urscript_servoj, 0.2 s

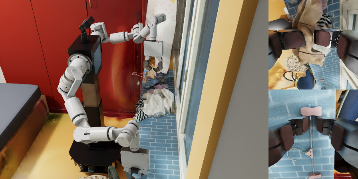R joints 150 -40 71 55 -138 108 80, 467 -777 10, 5 -5 -100, -99 16 -6, 32. L joints -13 91 124 48 -58 -132 63, 527 139 249, 6 -8 -99, 96 -27 8, 4. Camera 532 -1624 1276, -8 82 -56, 100 10 0
servoj([2.6146, -0.7055, 1.2435, 0.9552, -2.4120, 1.8873, 1.3881]) # right
rq_move(175) # right
servoj([-0.2183, 1.5824, 2.1712, 0.8356, -1.0079, -2.3052, 1.0982]) # left
rq_move(244) # left

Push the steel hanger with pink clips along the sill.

servoj([2.6495, -0.6711, 1.2398, 0.8560, -2.4234, 1.8565, 1.2716]) # right
servoj([-0.1484, 1.5735, 2.0727, 1.0010, -1.0186, -2.2616, 0.9061]) # left
rq_move(245) # left
